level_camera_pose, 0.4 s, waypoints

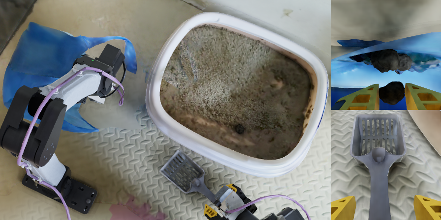R 135 1096 55, -58 56 59, 70 -3 71, 55. L -281 1088 367, -67 71 24, -20 14 -97, 21. Camera 1136, 0 97 26, 100 0 0
R534774264442556559570497571055 L430772342433571524480514403021

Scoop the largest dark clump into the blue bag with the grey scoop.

R531775265440551561571500571056 L430772342433570524479513403016
